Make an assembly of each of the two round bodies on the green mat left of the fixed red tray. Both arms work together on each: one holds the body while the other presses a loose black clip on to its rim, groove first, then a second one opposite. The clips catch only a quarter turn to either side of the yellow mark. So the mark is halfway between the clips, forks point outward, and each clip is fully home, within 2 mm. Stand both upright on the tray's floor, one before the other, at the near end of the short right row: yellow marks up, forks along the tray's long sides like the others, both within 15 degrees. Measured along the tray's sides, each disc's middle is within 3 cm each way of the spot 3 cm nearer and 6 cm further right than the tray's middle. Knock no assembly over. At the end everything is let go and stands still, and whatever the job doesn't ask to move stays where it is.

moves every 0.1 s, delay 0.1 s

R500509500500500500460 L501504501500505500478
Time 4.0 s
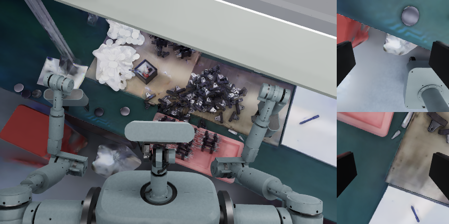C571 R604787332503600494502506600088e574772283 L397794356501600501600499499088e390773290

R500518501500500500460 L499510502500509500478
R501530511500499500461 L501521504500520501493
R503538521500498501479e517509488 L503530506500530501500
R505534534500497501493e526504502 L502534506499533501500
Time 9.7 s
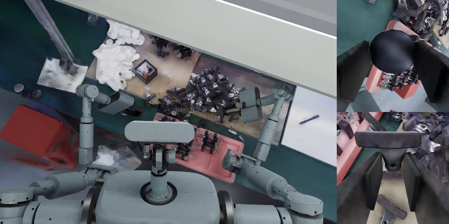C571 R572813358430572502499496600024e585773282 L470807356568573497572433518050e423776276

R463490482498502528500 L558482491474479480490e511502484
R464491483497501527500e492505487 L555483489473482481490
R463491483497501527500e493506486 L556483489471484480490
R463491482497501526500 L558483489469486480490e495507484
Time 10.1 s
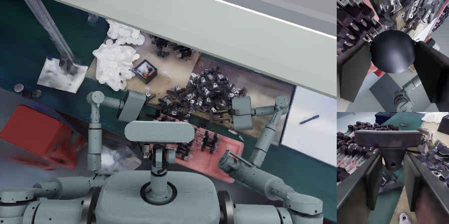C571 R555808350407536502502499600023e579774277 L495799352588548497538435566050e432776269

R465494487498501519500 L556483489468489480490e493506487
R467496491499500514500 L554484488468491481490
R471499494499500508500e492503488 L554484489469494482490
R474502498e494504487 L553483489469496481490e496502497
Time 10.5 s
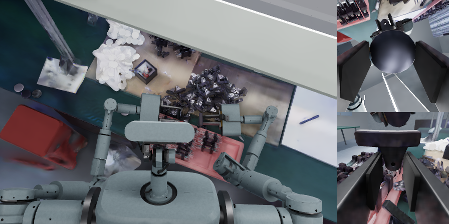C571 R540806346401510503503501600023e573775273 L519791347598519496510470595050e431777264

R482503498 L538488492477498486490e494503500
R489500499 L524495493486500492490
R496500499 L512498498493500496490
Re506503496 L503499499e496501501
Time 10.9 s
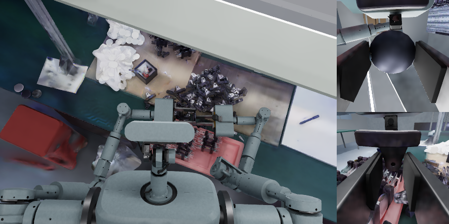C571 R534806346400508503503502600023e571776270 L534786344600500496504499600050e432778263

Re506503496 Le494502501
hold
hold
hold
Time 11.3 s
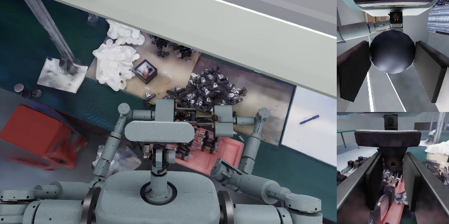C571 R533807345400509503503502600023e572777269 L535786344600499496504500600050e431778264

R501497500
R502493500501500498500
R502489500501500497500
R502486500501500497500e508506490
R501488500e513507488
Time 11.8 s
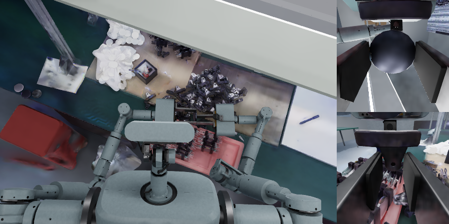C571 R534803346401511503503501600023e571777269 L535786344600499496504500600050e431778264

R501491498
R501491499
R500489500
R499492500e514505491
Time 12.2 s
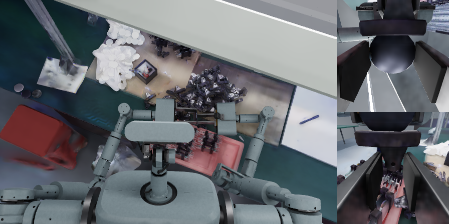C571 R535799345401513503503501600023e574779266 L535785344600498496504500600050e431778264

R499494501e519507490
R501499498
hold
hold
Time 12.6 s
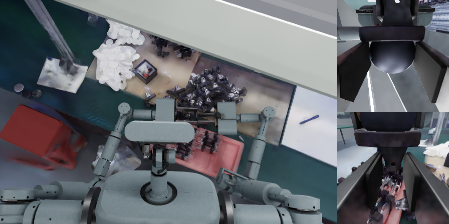C571 R535797345401513503503501600023e578780263 L535784344600498496504499600050e431778264

hold
R500501499500500500515
R500502499500500500515
R503508500
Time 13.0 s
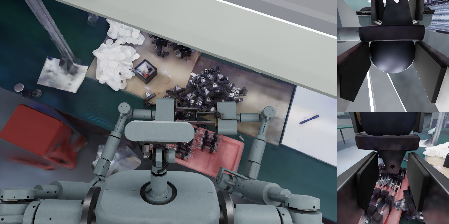C571 R535797345401513503503501600036e579780263 L535785344600499496504499600050e431778264

R506513500e521504495
R521512501499500498500e531504496
R536511499498500495500
R549512504494503480500
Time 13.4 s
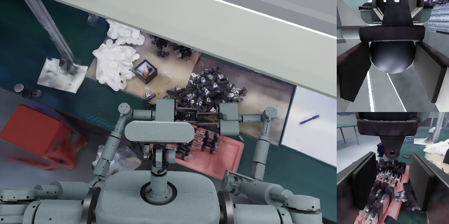C571 R540801345401515503503501600038e587781263 L535785344600499496504499600050e431778264

R559515509489504466500
R562515511489506459500
R561517511489508455500
R563517511490511454500
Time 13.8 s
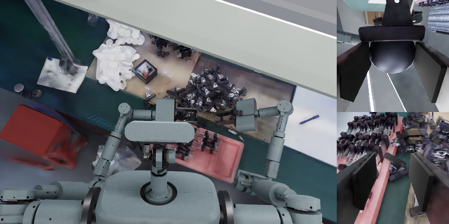C571 R566808348422562503516516597038e599780265 L535785344600499496504499600050e431778264

R564516512492513454500
R560517512495513456500e508494516
R554516511496513459500e503495514
R530520509498509474500
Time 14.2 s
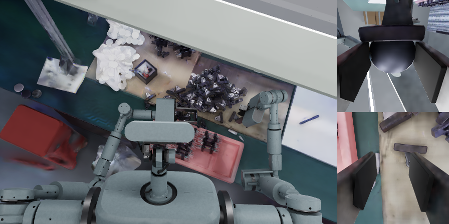C571 R593815352480598502545508589038e607777272 L535785344600499496504499600050e431778264

R510525509500504486500
R501521505499502493500
R495515502
R497507501
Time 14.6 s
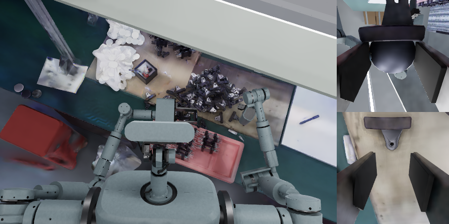C571 R599824355500600501552499585038e607777274 L535785344600499496504499600050e431778264

hold
hold
hold
R498504501
R496508501500499500500
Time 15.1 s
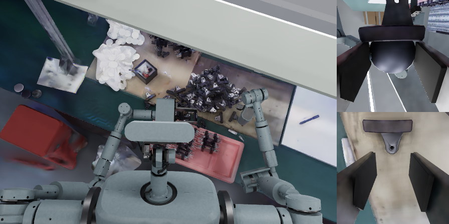C571 R598825355500600501552500585038e606777274 L535785344600499496504499600050e431778264

R495512502
R494515502
R494513501
R495511501
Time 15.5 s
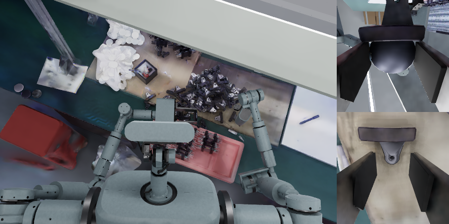C571 R596830356500600501551499586038e605777273 L535785344600499496504499600050e431778264

R497508502
R498505501
R499502500
hold
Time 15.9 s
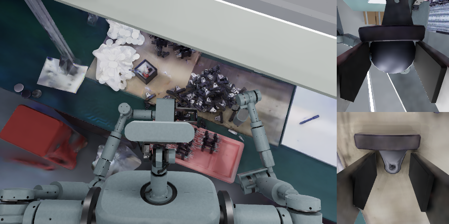C571 R594833357500600500551500586038e604777273 L535785344600499496504499600050e431778264

hold
hold
R500500500500499500480 L500500500508500500490
R500500500500499500480 L500500500515500500490
R500500500500500500494 L500500500529500500490e478506505
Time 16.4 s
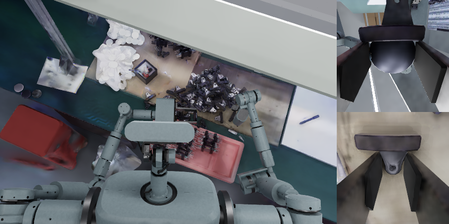C571 R594833357500600500551500586025e604777273 L535786344600499496504491600050e430778264

R500500500500500500494 L500500500542500500490e472507507
R500492500500500500494 L500502498545500501490
R500483500500500500504 L499501499545500501490
R494473499500498506500 L500500500545500500490e480503507
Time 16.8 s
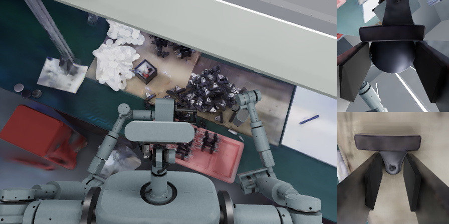C571 R595832356500600500551500586024e604777273 L535786344600500496503434575050e422780267

R488465498501496511500 L500500500545500500490e477503509
R472470495502492524500 L499502499545500501490
R458478490503489536500 L500501499544500500490
R454480488506489541500e485507484 L500499499546500500490e487500507
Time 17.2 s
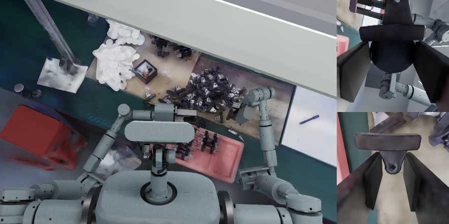C571 R585819355473596501540510591024e603777274 L534786344600500496501401513050e416781269

R451481486507488544500e481507484 L500500500547500500490e484500508
R450481486509490545500 L499502499546501501490
R452482487510492544500 L499500500545500500490
R453483486511494541500 L500500500544500500490
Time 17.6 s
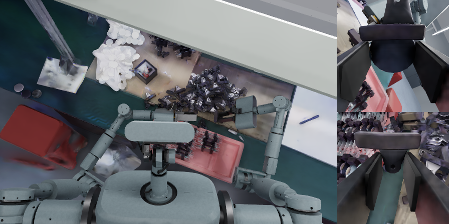C571 R562810349418558503513513598024e596779267 L534786344600500496498418443050e412781271

R453484487511496539500 L501500500544500500490e491500505
R453490490507498528500 L500500500545500500490e490500506
R455498494504499516500 L499501499545500501490
R467498497502499508500 L500500500531500500490
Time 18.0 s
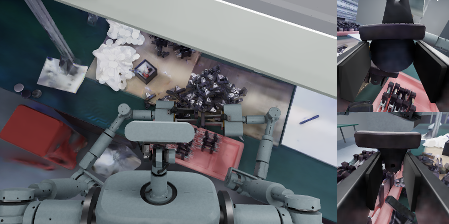C571 R542805345401512503503502600024e588781264 L535786344600500496496475403050e411781272

R480500499 L500500500519500500490
R490500500 L500500500509500500490e492499505
R498500500e504501497 Le492499505
Re505501497
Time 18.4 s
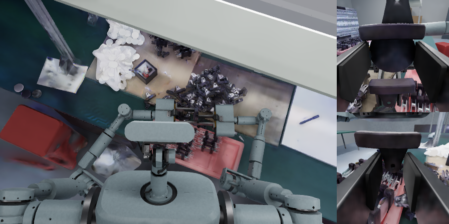C571 R534804345400507503503501600024e583780264 L535785344600500496496500400050e410781273

hold
hold
hold
R499497500
R499494500501501500500
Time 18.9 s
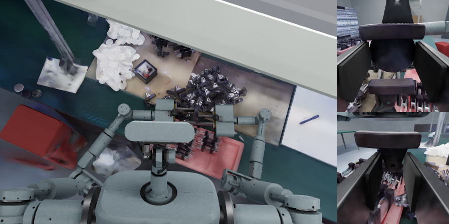C571 R534804345400507503503501600024e584781263 L535786344600500496496500400050e409780273

R499490499502501500500
R499488499e507503493
R499489500e511503494
R500491499
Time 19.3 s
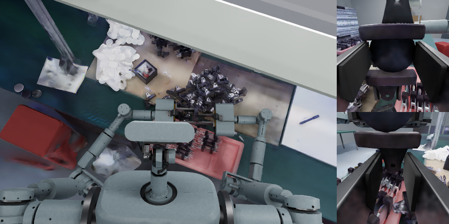C571 R533800345400507504504499600024e584781261 L535786344600500496496500400050e409780273

R500491499
R500491500
R500493500e509501497
R500495500e512502496
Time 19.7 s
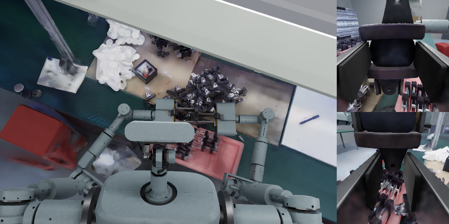C571 R534797345400508504504499600024e585782260 L535784344600499496496500400050e409780273

R500498499
hold
hold
hold
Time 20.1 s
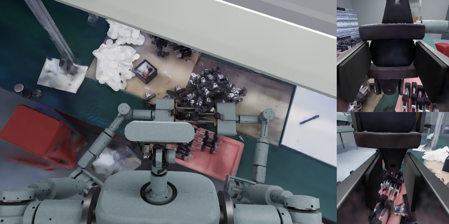C571 R534796345400508504504500600024e588782259 L535784344600499496496500400050e409780274

R500500500501500500540
R500501500501500500540
R502507500500500500534
R504512500500500500514e512500500 Le489499507
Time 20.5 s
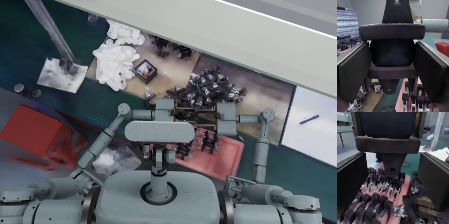C571 R534796345400508504504499600065e588782259 L535785344600499496496500400050e409780274

R514511500500500499500e518500501 L500501500504500500490e488498508
R524508499499499498500 L500503499509501501490
R524494502493496488500 L500505501522500500490
R522483505488494479500 L500507501533499499490
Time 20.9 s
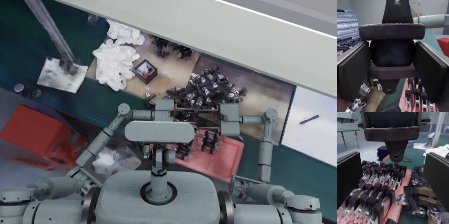C571 R540799344401512501502503600073e595781261 L535787344600500496496513401050e407780275

R514472507486493470500 L500508501538499499490
R507466508483492462500 L500510501542500500490
R496466511486493466500 L500509501541500500490
R485468512488494472500e484467563 L500509501539499500490
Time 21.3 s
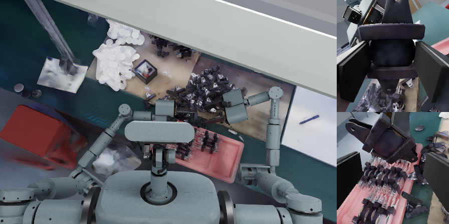C571 R545787347417552483499530595073e602775278 L535790343600500496497568427050e409780274

R479481507492496481500e476476544 L500506501528499500490e496499503
R476492505496497488500 L500503501517500500490e494499505
R484502499497498494500 L500502501508500500490
R490505498
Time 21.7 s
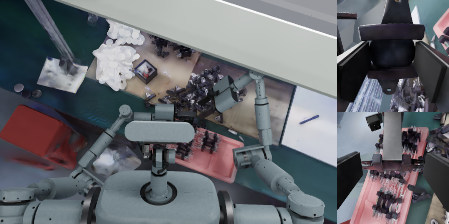C571 R537781349434569471504542591073e597766295 L535793343600500496498591458050e409780274

R496504498
hold
hold
hold
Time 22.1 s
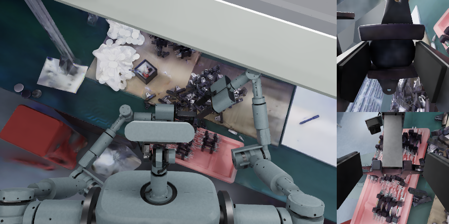C571 R536781349435570470504542591073e596766295 L535793343600500496498591458050e409780274

hold
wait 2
R497504498
R493507495
R492508494
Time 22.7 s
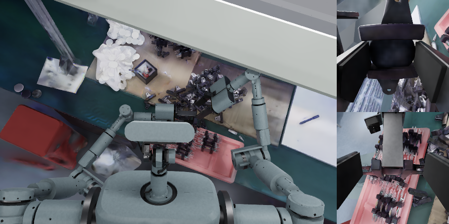C571 R535783348435570470504542591073e595766294 L535793344600500497499591458050e409780274

R491509495
R493508496
R495506497
R498503498
